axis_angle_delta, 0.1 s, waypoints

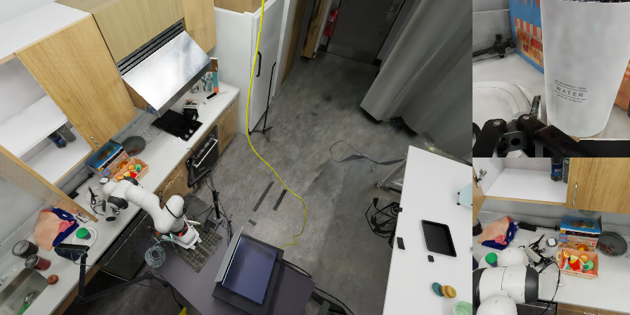R 749 99 66, 85 -47 -24, -48 -88 1, 88. Camera -697 215 1871, 35 -47 -81, -80 -60 0

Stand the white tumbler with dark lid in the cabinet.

position: 2.4 -1.1 -0.8; rotation: 0.70 0.11 0.70 0.9; gripper: 8.8
